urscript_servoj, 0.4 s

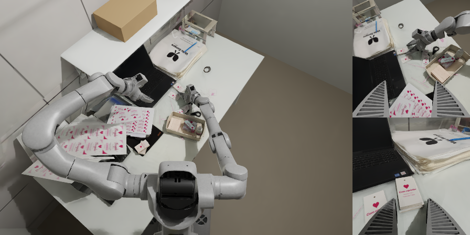R joints -9 -2 -19 -39 3 -23 19, 796 -37 21, 70 40 -59, 49 -87 0, 66. L joints -109 60 148 -120 -91 48 -18, 529 177 381, 43 -33 -84, -81 -55 -20, 97. Camera -138 2 1374, 46 1 -89, 2 -100 0
servoj([-0.1577, -0.0303, -0.3397, -0.6865, 0.0521, -0.4020, 0.3363]) # right
rq_move(115) # right
servoj([-1.9066, 1.0458, 2.5778, -2.0945, -1.5948, 0.8336, -0.3203]) # left
rq_move(49) # left

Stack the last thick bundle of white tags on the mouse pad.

servoj([-0.1550, -0.0272, -0.3397, -0.6779, 0.0521, -0.3927, 0.3341]) # right
rq_move(46) # left
